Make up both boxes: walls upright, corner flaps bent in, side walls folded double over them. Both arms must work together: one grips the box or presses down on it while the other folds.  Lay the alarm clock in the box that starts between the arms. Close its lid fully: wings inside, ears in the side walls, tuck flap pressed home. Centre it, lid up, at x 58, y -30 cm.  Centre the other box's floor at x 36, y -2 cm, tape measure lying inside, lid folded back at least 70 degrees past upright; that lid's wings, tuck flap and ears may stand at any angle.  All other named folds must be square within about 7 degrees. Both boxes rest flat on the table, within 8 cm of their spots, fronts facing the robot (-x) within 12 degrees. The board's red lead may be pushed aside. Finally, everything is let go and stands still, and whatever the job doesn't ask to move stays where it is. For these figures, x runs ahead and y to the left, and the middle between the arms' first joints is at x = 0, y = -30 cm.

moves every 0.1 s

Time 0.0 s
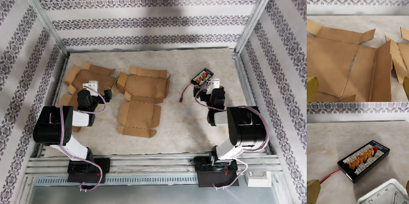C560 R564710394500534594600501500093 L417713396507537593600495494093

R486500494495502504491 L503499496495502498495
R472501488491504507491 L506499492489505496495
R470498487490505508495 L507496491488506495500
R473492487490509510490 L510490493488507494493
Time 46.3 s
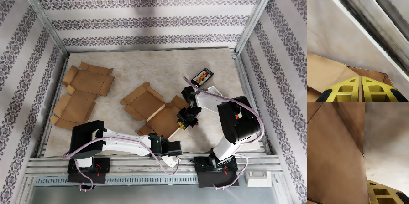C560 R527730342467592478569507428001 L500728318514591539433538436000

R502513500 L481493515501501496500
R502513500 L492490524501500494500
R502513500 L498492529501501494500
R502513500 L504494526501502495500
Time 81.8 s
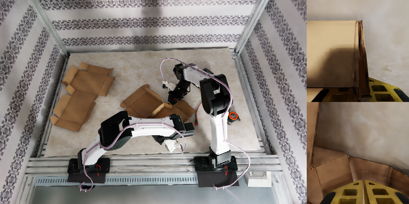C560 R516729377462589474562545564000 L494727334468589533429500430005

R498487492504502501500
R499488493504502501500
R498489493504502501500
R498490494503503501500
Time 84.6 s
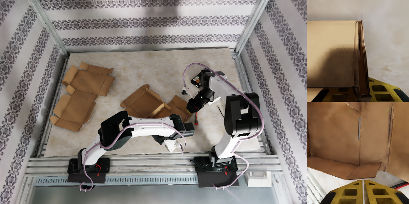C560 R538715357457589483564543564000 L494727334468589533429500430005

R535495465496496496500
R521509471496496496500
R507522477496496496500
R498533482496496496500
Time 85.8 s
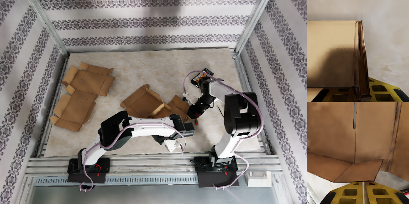C560 R538724355459589481562543566000 L494727334468589533429500430005

R478505512498500497500
R478505503497500497500
R483505502497501497500
R492505504498503498500
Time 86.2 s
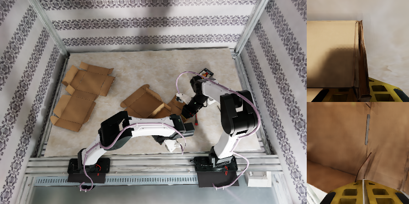C560 R531724355460589479561543566000 L494727334468589533429500430005

R497505506498503498500
R500505506
R500505505
R507494511
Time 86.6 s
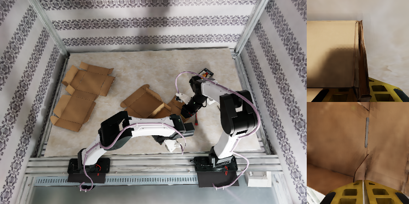C560 R531724356460590480563543565000 L494727334468589533429500430005

R513483517
R517474525495499502514
R521472526490499504512
R520484525486497505523
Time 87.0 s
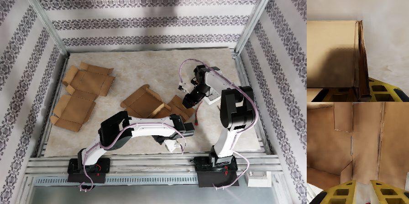C560 R534716368457589483563543565015 L494727334468589533429500430005

R516494519485496506514
R512499511486496505508
R510501506488497505515
R509501504490497504515
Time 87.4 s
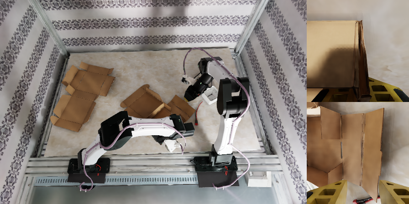C560 R538716377454586477561549562036 L494727334468589533429500430005

R508502504490498504508
R507504503491498503500
R506504501491498503500
R506504499492498503500
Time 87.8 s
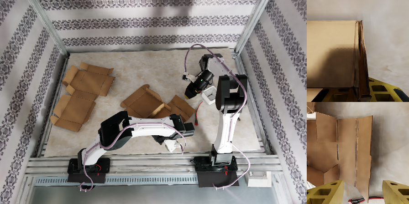C560 R539716381453584474559552562040 L494727334468589533429500430005

R506503499492499503500
R506504499492499503500
R506504500492499502500
R505504498492499502500
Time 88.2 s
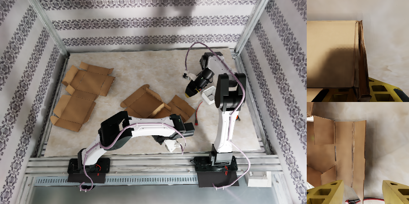C560 R540717383452583473558553562040 L494727334468589533429500430005

R505503494493499502500
R505502492493500502500
R504502492493500502500
R504503492493500501500
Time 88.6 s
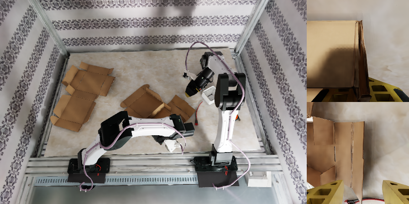C560 R540717384451583472558554561040 L494727334468589533429500430005

R504503492493499501500
R503502493494499501500
R502501495496500501500
R501500496
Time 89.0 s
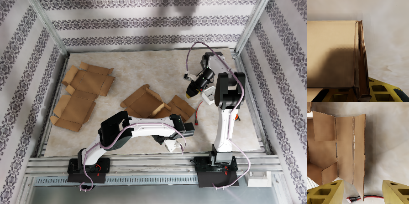C560 R541718382451581468557558558040 L494727334468589533429500430005

hold
hold
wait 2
R496507496
R493514492
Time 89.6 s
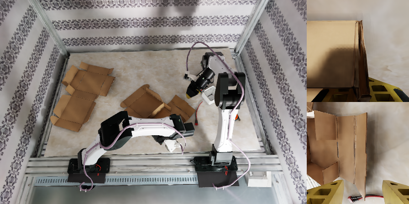C560 R541718381450580467557559557040 L494727334468589533429500430005

R490521489
R489522491
R485517496505500499500
R484512498507500500500
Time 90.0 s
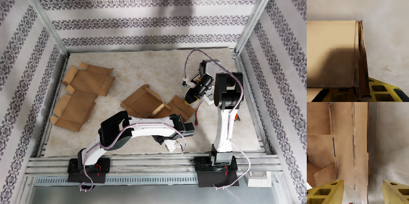C560 R539726375451578462557562554040 L494727334468589533429500430005

R484509499508501500500
R485507498508501500500
R488501503509501500500
R491495508509501500500
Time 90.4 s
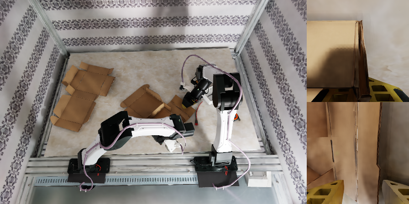C560 R536730372450578462556562554040 L494727334468589533429500430005

R489495504508501499500
R486494499507501499500
R486494498507501499486
R488493499507501500486
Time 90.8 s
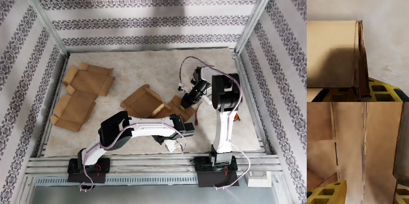C560 R533730370451579463557562555031 L494727334468589533429500430005

R492493504507501500492
R494492505507501500500
R495493507507501500490
R496494507507500500491
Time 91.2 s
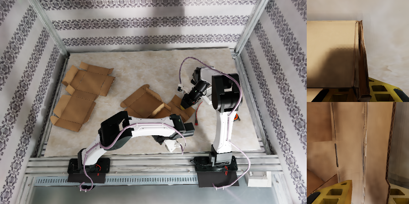C560 R533730370451579463557561555020 L494727334468589533429500430005

R496494507507500500487
R497495507507500500491
R498496508506500500487
R498496508506500500491
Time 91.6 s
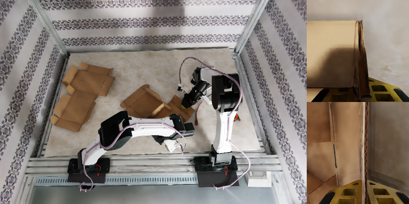C560 R533730371451579464557561555001 L494727334468589533429500430005

R497491506510500496500
R496486505514500492500
R495482504518500488500
R494479503520500486500
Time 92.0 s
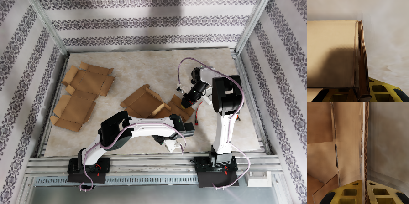C560 R532728370456585470561552559001 L494727334468589533429500430005

R493481503520500486500
R493484503520500486500
R494486503520500485500
R494487503521499485500
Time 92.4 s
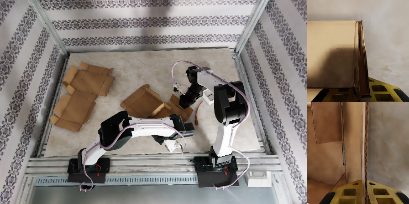C560 R530723368469593482567536565001 L494727334468589533429500430005

R493487502521499485500
R494487502522499484500
R493488502522499484500
R494488502522499484500
